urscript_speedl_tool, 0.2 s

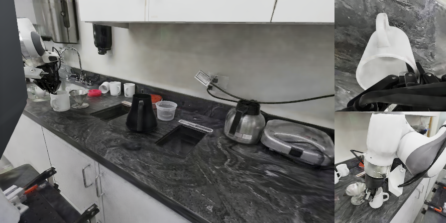R -559 281 812, 4 96 28, -99 0 12, 8. Camera 380, 3 38 93, 100 -7 0

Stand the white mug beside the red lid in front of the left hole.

speedl(in_tool([0.032, -0.133, -0.007, 0.08, 0.00, 0.25]), a=5)
rq_move(254)
